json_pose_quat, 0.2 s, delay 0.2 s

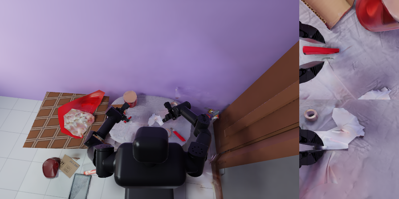R 442 -145 17, -2 38 -93, 48 -81 -34, 9. L 451 217 36, 11 -32 -94, -71 -69 14, 43. Camera -89 12 1426, 48 -1 -88, 0 -100 1
{"right": {"position": [0.442, -0.145, 0.017], "rotation": [0.189, -0.950, -0.245, -0.036], "gripper": 0.009}, "left": {"position": [0.451, 0.217, 0.036], "rotation": [0.126, 0.912, -0.374, 0.115], "gripper": 0.043}}

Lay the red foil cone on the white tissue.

{"right": {"rotation": [0.189, -0.950, -0.244, -0.036], "gripper": 0.000}, "left": {"position": [0.451, 0.219, 0.026], "rotation": [0.124, 0.912, -0.373, 0.113]}}
